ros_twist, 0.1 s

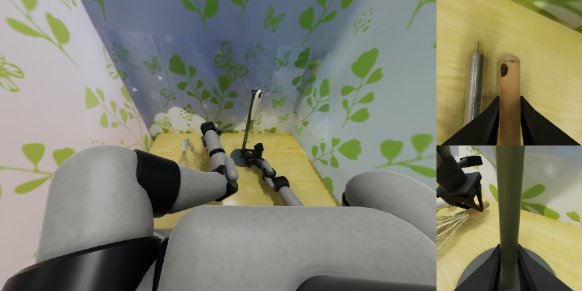R 539 -80 63, 77 64 -6, 64 -77 1, 18. L 635 114 32, 50 3 -87, 33 -93 15, 23. Base. Camera 63 58 592, 70 1 -71, 1 -100 0

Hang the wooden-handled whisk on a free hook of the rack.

right_twist: {linear: {x: 0.000, y: 0.000, z: 0.000}, angular: {x: 0.00, y: 0.00, z: 0.00}}
right_gripper: {position: 0.000}
left_twist: {linear: {x: 0.014, y: -0.027, z: 0.294}, angular: {x: 0.02, y: -0.62, z: -0.39}}
left_gripper: {position: 0.000}
cmd_vel: {linear: {x: 0.000, y: 0.000}, angular: {z: 0.00}}
